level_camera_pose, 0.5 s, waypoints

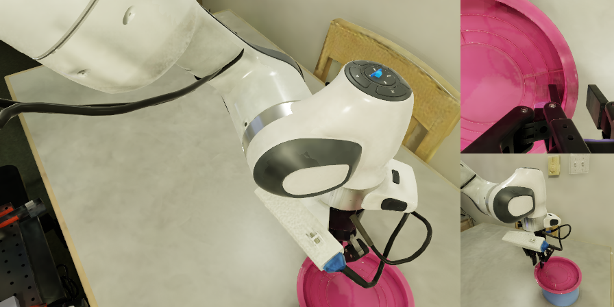R 148 580 327, 0 100 1, -52 -1 85, 30. Camera 677, 0 73 68, 100 0 0
R537645332500600501448499585030

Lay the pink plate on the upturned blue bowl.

R538644331500600500448500585042
